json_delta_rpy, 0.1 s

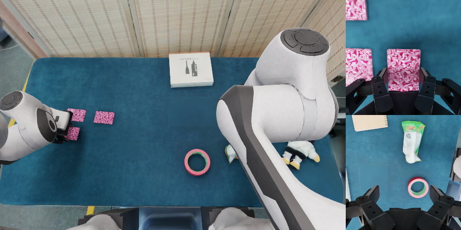R 328 -252 302, -2 0 -100, -100 -2 2, 85. L 405 414 31, 1 0 -100, -99 15 -1, 53. Camera 127 -46 882, 36 0 -93, -5 -100 -2

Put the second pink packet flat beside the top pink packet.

{"left": {"grip": 0.15}}
